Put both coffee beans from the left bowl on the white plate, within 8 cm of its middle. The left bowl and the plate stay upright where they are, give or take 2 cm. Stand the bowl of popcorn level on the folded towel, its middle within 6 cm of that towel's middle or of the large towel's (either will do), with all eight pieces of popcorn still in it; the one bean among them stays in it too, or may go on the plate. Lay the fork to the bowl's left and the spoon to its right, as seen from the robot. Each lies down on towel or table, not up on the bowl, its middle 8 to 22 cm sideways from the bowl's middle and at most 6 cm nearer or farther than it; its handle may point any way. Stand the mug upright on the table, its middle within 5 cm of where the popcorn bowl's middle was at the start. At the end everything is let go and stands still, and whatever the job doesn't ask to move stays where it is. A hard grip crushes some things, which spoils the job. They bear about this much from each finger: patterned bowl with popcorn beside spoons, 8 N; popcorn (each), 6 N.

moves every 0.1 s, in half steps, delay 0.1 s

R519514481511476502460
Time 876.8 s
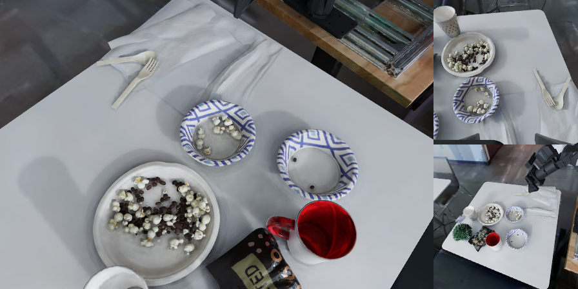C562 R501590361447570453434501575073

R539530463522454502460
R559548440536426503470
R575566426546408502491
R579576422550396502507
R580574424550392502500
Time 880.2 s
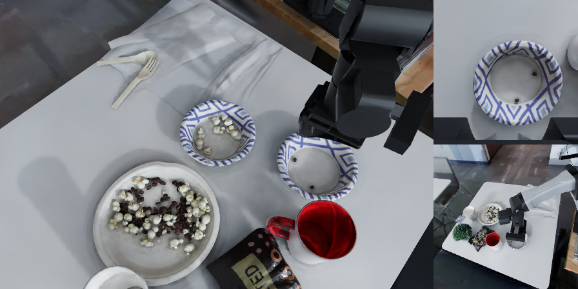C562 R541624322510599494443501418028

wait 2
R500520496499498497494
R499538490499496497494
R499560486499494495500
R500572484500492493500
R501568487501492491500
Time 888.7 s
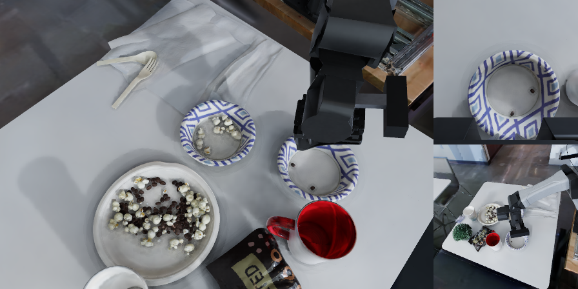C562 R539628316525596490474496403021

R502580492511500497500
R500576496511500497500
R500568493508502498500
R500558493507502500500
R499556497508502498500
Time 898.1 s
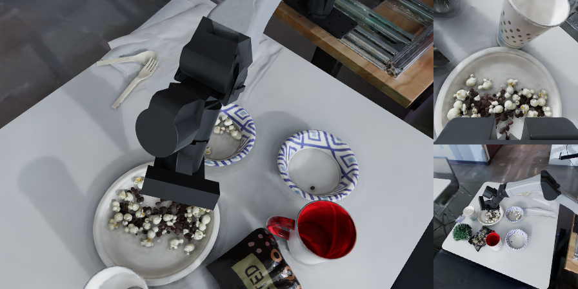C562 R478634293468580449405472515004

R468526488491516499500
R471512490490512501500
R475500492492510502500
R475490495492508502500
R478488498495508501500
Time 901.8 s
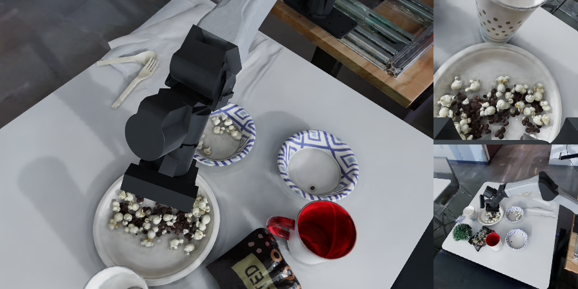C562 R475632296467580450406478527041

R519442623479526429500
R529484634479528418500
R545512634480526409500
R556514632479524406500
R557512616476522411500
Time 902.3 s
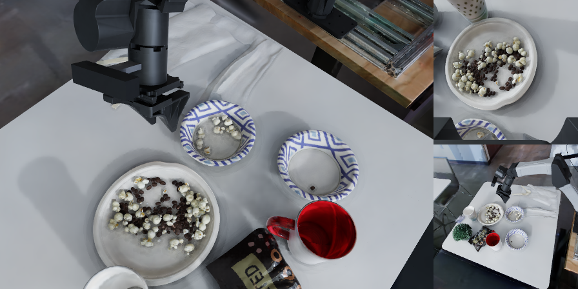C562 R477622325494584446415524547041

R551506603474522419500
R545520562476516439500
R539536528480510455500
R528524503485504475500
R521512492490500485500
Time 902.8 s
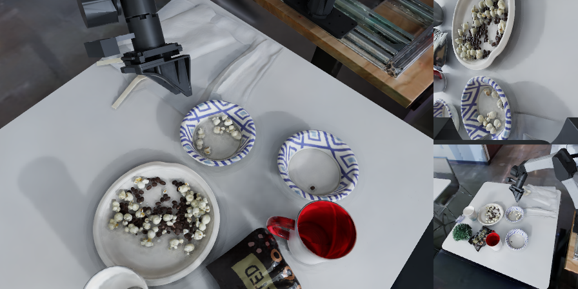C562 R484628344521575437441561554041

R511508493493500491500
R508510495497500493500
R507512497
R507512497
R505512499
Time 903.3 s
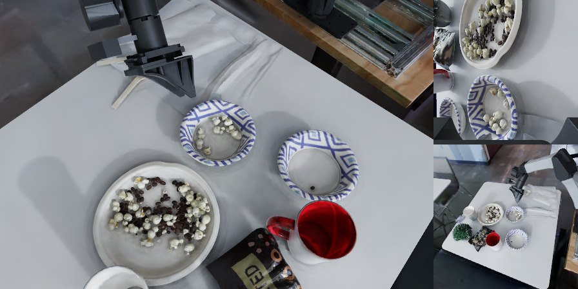C562 R486627342523572434443565551041

R504512500
R502512501
R502510501
R502510501
R502510501
R502508501
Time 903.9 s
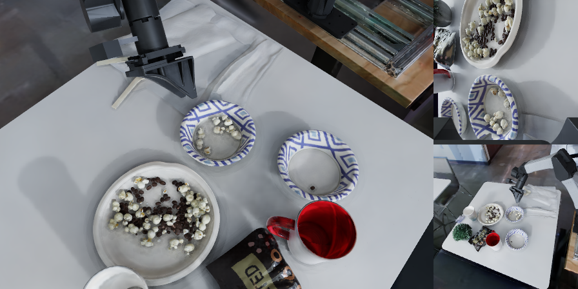C562 R486628342524571434444566551041

R500504500
hold
hold
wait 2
R502508497
R507516492
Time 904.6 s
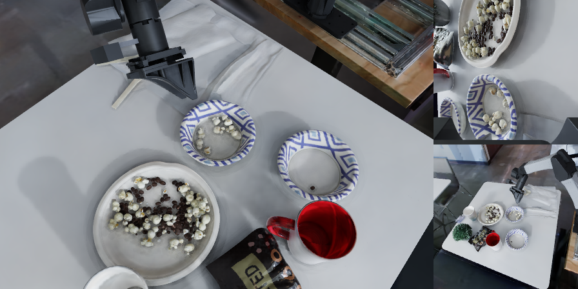C562 R486629342524572434445566551041

R513526489
R521532485
R521534480
R521536477
R517536482
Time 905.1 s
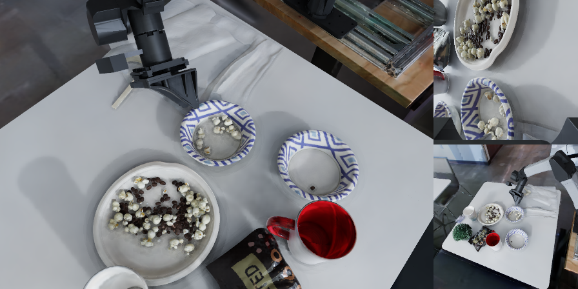C562 R487634340523571433444566551041

R516532484
R512520491
R508510495
R505506499
R503504499
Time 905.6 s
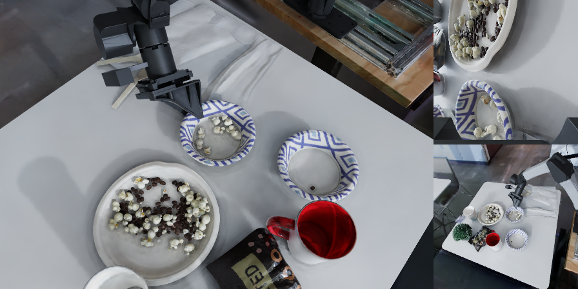C562 R489638337524571434445566551041

R503506499
R504504500
R503504499
R503504499
hold
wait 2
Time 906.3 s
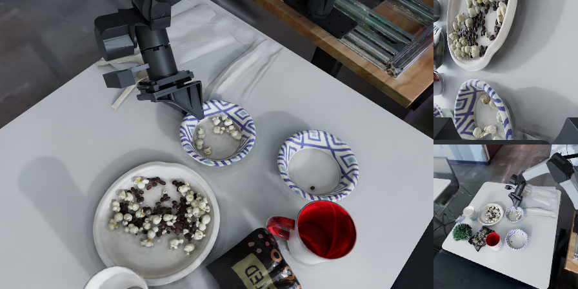C562 R489639337524572434445566551041

hold
R500500500500500500467
R500500500500500500467
R500500500500500500482
hold
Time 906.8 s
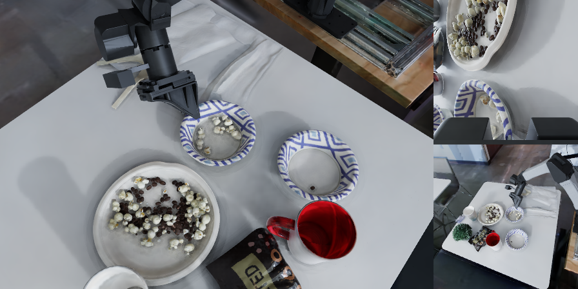C562 R489639337524572435445566552008

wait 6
R498484499496500502500
R496466495494500506500
R492440509490502508500
R489414522489504510500
R487402553489508510500
R477396582489512510500
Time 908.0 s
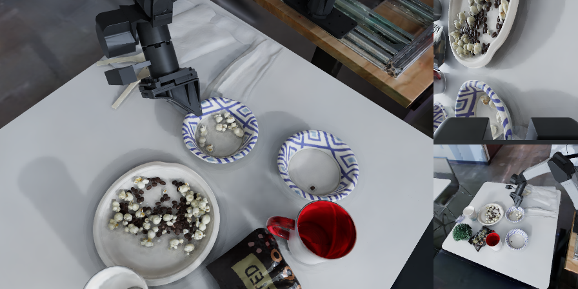C562 R491636339524572435446566552008

R471420611489514507500
R472446621490514505500
R479464625491512507500
R483468622491510507500
R481464621491510511500
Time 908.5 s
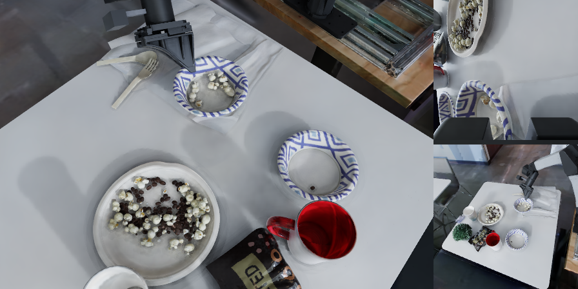C562 R487629362518571432455567559008

R476462621490510513500
R478464622490510513500
R476466621492510514500
R474472617493510515500
R469476614495508516500
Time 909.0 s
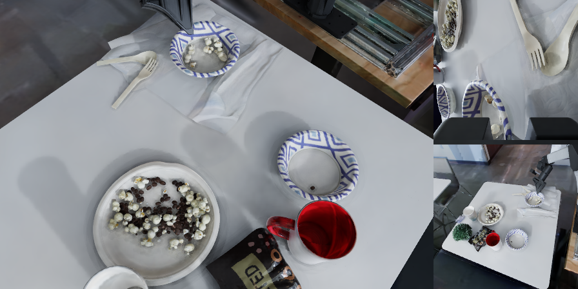C562 R485628389513570430465570563008

R462492591497506517500
R459514569498502515500
R467530536498500511500
R471534518498498511500
R471526510498498511500
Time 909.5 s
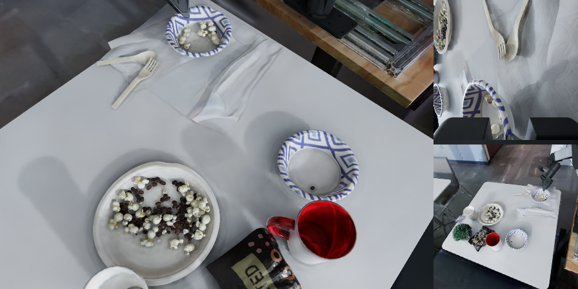C562 R482632402508569428467570563008

R474520508499500509500
R477516507498500508500
R477510507498500508500
R480502507499500506500
R480496507499500509500
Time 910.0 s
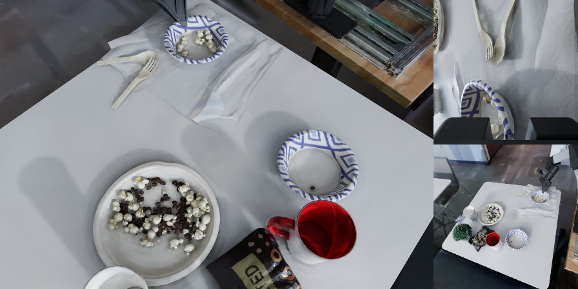C562 R480638403508569428467570563008

R479492508499500509500
R479490508498500511500
R479490508498500511500
R479490508498500511500
R481490508499502509500
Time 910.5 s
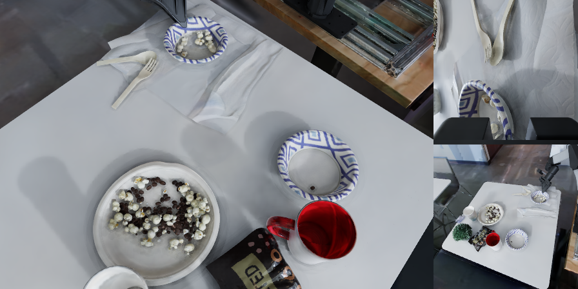C562 R480638403508569428466570563008

R487492506499502506500
R493494503
R495494501
R497496498
R498496499
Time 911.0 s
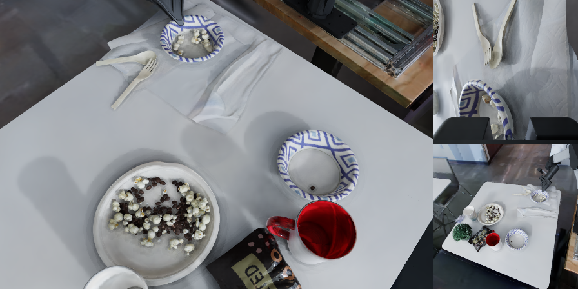C562 R478637404506569428464569563008

hold
hold
R501498498500500500534
R501498498500500500534
R500498500500500500520
hold
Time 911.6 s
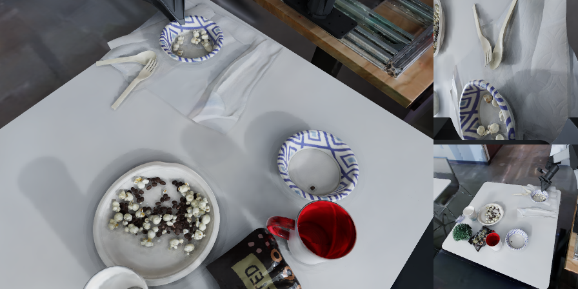C562 R477637404506569427464569563043

hold
hold
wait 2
R493486508501500503500
R486474515500500507500
R483452520499500509500
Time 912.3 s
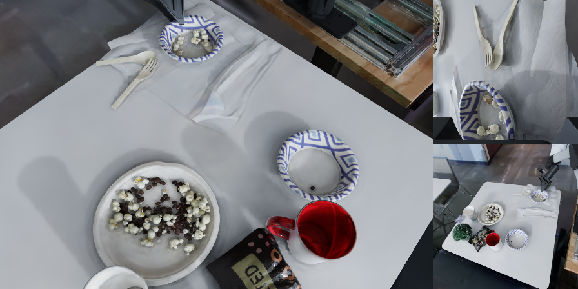C562 R476637404505569427463569563041

R488436523499500506500
R486428503505494510500
R480428483513490517500
R471446436529478529500
R463460394544468536500
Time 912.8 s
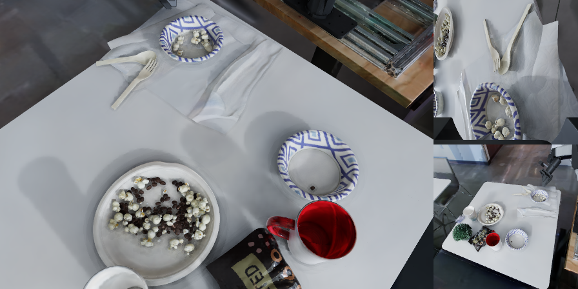C562 R472626406502571429458565564041

R459476361556462538500
R459486359562466540500
R454498375565472539500
R448504388566476542500
R447532417557484534500
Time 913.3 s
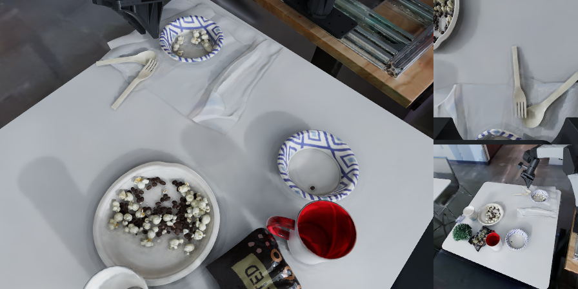C562 R463620374495589454423526559041

R457564444551490524500
R475562483536498510500
R484542507526504504500
R489518514515506502500
R493508508508504502500
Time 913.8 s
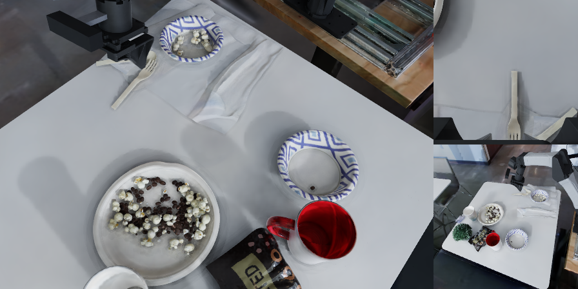C562 R457626363485595473416502554041

R501514505507504500500
R506516506507504497500
R507516504505504496500
R506516501
R506514501
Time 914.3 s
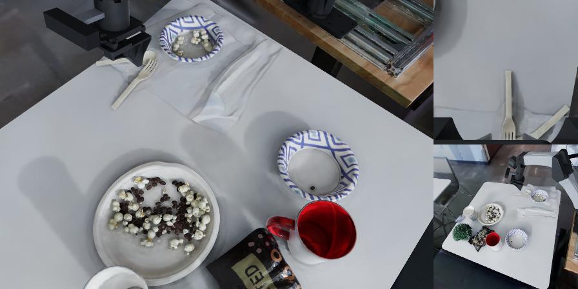C562 R456626364483596476417500555041

R506510501
R504506500
R504504500
R504504500
R503504502
R503504502
R503504502
R504502500
R502500501
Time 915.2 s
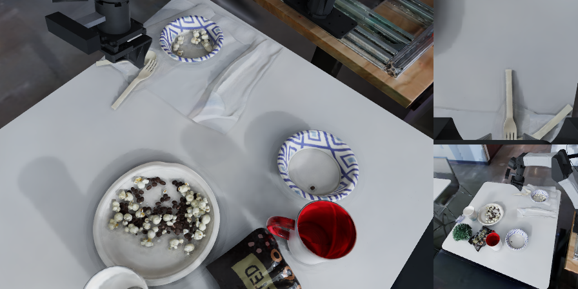C562 R456628364485596476417500556041

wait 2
R496518495500498500489
R491538492500498500489
R487556490
R488566488
R488556488
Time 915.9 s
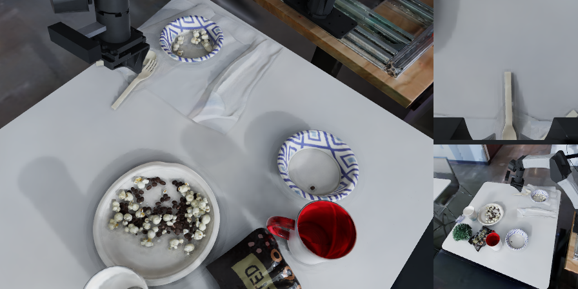C562 R455634364485596477417501556031

R488546488
R488534488
R488528488
R492518490
R493508491
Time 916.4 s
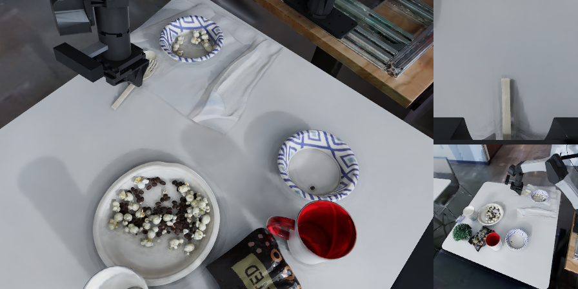C562 R453643363486596477417501556031

R493500491
R493496491
R493496491
R493496491
R495498492
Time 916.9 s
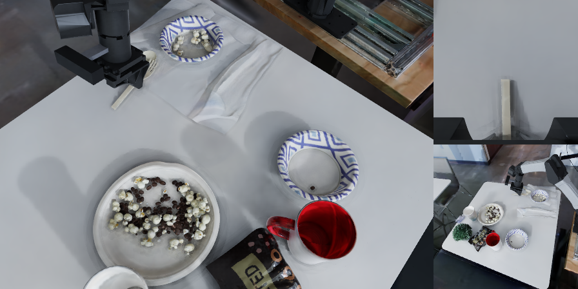C562 R453644363486596477417501556031

R497498493
R499498495
R498498496
hold
hold
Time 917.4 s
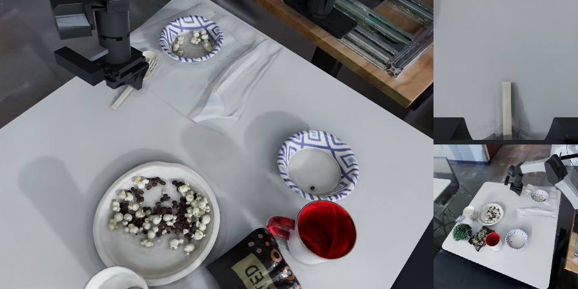C562 R453643362485596477417501556031

hold
R498498499500498500477
R498498499502498501477
R498498499499498502491
hold
hold
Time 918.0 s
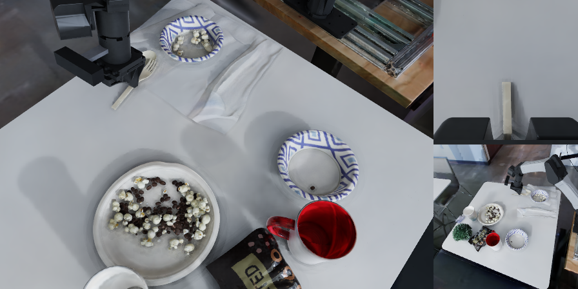C562 R453644362485596477417501556008

hold
hold
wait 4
R498478499498500503500
R495460497498500508500
R504428498496502511500
